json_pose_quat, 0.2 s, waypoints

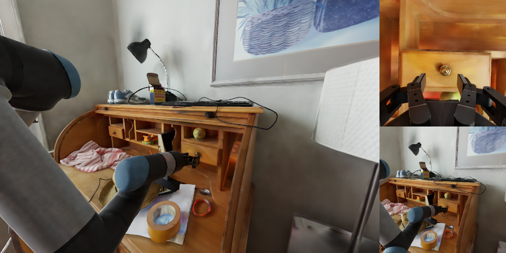R 619 -442 205, 97 -2 -23, 2 100 0, 50. Camera 196 -695 436, 83 52 -19, 53 -85 1
{"arm": {"position": [0.619, -0.442, 0.205], "rotation": [0.621, 0.007, 0.784, -0.007], "gripper": 0.050}}

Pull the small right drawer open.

{"arm": {"position": [0.622, -0.435, 0.202], "rotation": [0.628, 0.001, 0.778, 0.000]}}
